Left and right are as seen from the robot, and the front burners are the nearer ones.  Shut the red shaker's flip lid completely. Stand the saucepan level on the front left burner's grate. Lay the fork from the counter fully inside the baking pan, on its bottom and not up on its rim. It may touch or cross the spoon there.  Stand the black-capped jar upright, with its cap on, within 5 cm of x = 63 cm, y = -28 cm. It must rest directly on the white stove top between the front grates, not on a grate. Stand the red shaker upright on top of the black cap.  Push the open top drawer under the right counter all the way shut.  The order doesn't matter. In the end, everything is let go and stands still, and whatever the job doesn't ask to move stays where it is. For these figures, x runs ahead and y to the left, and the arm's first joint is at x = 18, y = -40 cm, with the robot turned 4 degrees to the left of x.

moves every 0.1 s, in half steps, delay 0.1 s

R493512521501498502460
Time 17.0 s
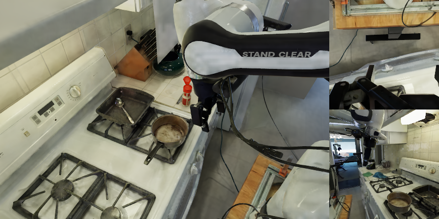C545 R536617356528595483438505422089e607536290

R485522542503496505460
R479534563504494509460
R479542579506492510465
R480546586506492510474
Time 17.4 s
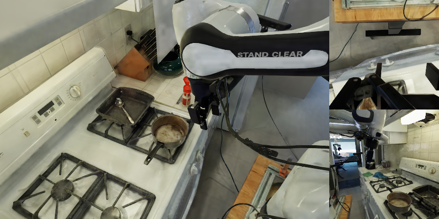C545 R533620360525596485438504421063e605536292

R479546588506490510483
R479546590506490510492
R479544590506490510500
R478544591506490510500
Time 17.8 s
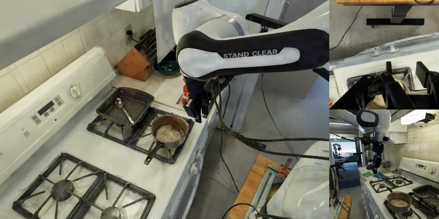C545 R529627372520597489441503420042e601534298

R478542591506490510500
R476540593506490510500
R475538595506490510500
R475538595506488510500
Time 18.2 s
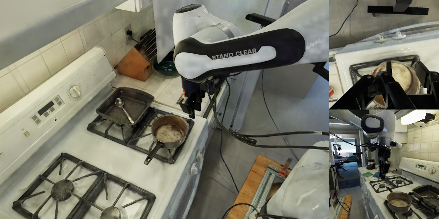C545 R525634383514599493443502418042e595533304

R475538597506488510500
R473538596505490512500
R474538592505490512500
R480526569504492509500
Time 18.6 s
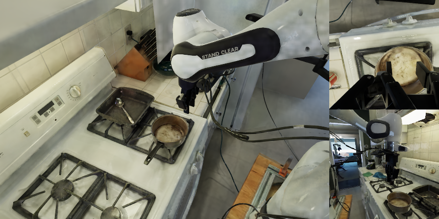C545 R522640396509600497447502415042e589532311

R480522561502492509500
R480518555502494509500
R480516553502494509500
R483514547500494506500
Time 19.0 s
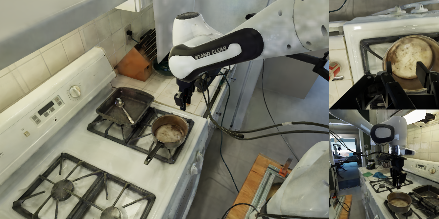C545 R519645404505600499449502414042e584533316

R485512542500496506500
R486510538500496506500
R489508534500496506500
R490506530500496506500
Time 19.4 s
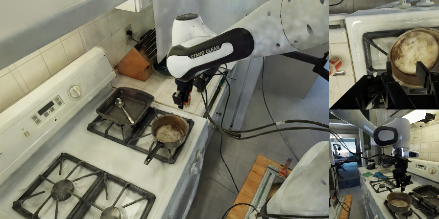C545 R517647408503600500450501413042e581533319

R490506529500496506500
R490506529500496506500
R493504525
R494500521
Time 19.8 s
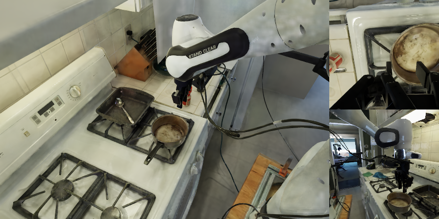C545 R516649411502600500451501413042e580534321

R495498517
R496496515
R496496514
R497496512
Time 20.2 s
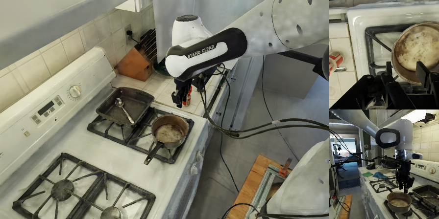C545 R516649412501600500451501413042e579534322

R499498510
R500498508
R499500504
hold
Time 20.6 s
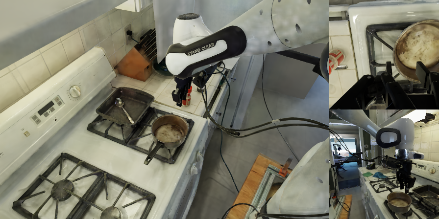C545 R516648413500600500452500412042e579534322

hold
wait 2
R498520501495500503500
R497542503490500506500
R498562508486500507500
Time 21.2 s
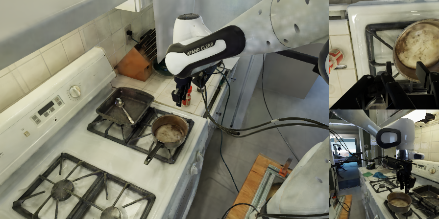C545 R515649413499600499452499412042e578534323

R501576513484500506500
R500580515481500508500
R498580516483500508500
R496574514486500505500
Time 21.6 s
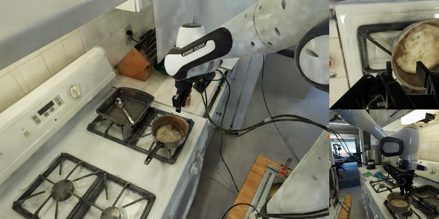C545 R515660413494599490452489413042e573537329

R496570509491500504500
R495562503493498502500
R494556498
R493550496
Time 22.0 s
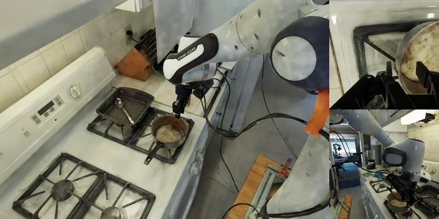C545 R515671414492599485453483414042e568540335

R493548494
R492546492
R493546488
R495534488
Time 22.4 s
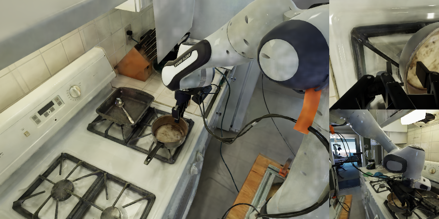C545 R515678414492598484453482413042e565542339

R497520489
R498508491500500500460
R498500491500500500460
R498496491500500500461
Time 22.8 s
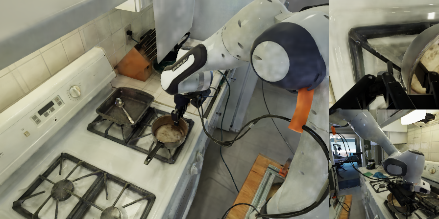C545 R514682414492598484453482413035e563544340

R498496491500500500470
R502496494500502500479
R503496495500502500488
R503496495500502500494
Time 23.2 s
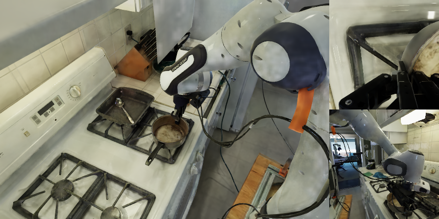C545 R513682413492598484454482413005e563544340

R503496495500502500495
R503496495500502500495
R503496495
R501496496
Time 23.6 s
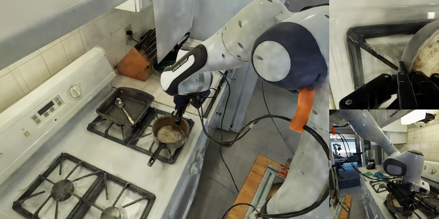C545 R514682413492598484453482413005e563543340

R501496498
R498496499
R498472499
R496448499
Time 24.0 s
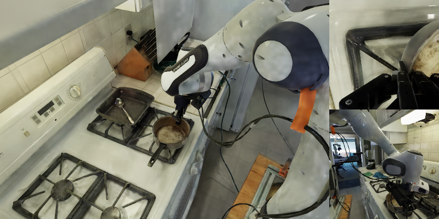C545 R514682413492598484453482414005e564543340

R489426487
R484412473
R473424452
R464442433
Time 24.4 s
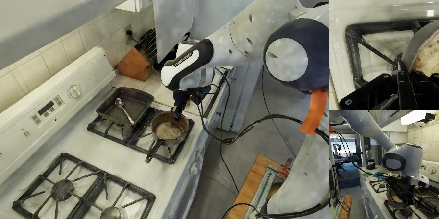C545 R512672411490598485452483414005e567540335

R457466419
R454484414
R454492416
R454494422
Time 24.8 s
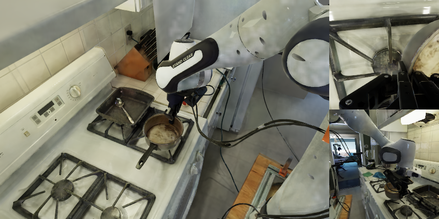C545 R505668401491598484453482414005e570538330

R453494426
R451494427
R450494429
R448494429
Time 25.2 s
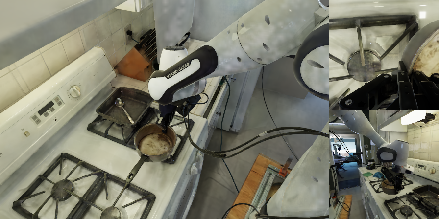C545 R498669388492598483453481414005e570536326

R448494429
R446494428
R446494428
R446494428
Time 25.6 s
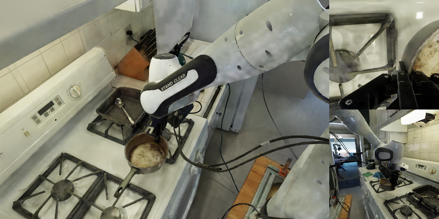C545 R490669376492598484453482414005e569536323

R444494428
R444494428
R443494427
R443494427
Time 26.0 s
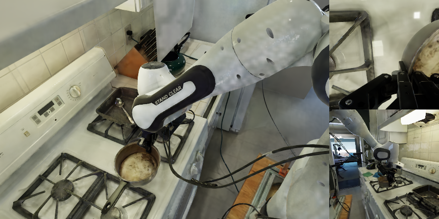C545 R483669365493598484453483413005e569536320

R441494427
R441494427
R439494426
R437496426
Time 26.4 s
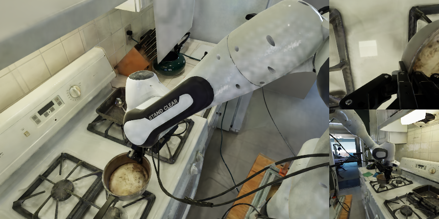C545 R476668353493599484453483413005e567536318

R434498427
R432498428
R430510434
R434520444
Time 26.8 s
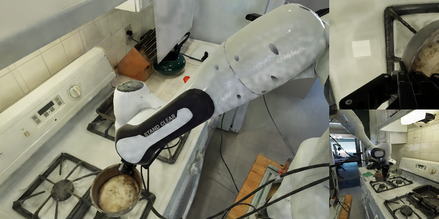C545 R469667341492598485453483414005e566536316

R444524463
R454534478
R459540489
R464542495
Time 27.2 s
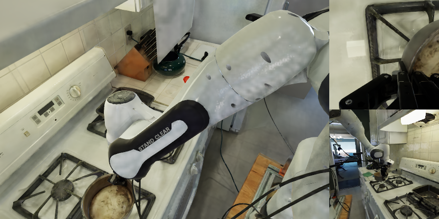C545 R465670334492598484453482414005e563537316

R466536495
R468532496
R469528498
R471526499
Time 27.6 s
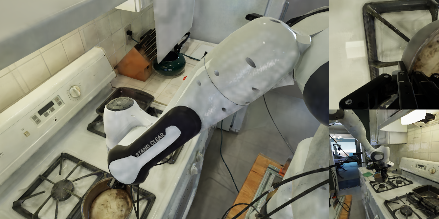C545 R464675333492598484452482414005e559538317

R471526499
R473526499
R473524499
R473518499
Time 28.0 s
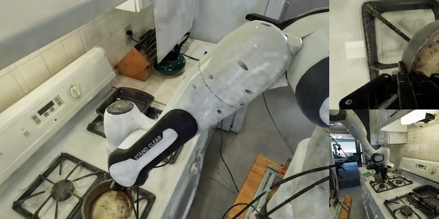C545 R463677333492598484452482414005e557539318

R473514499
R473510499
R475508500
R475506500
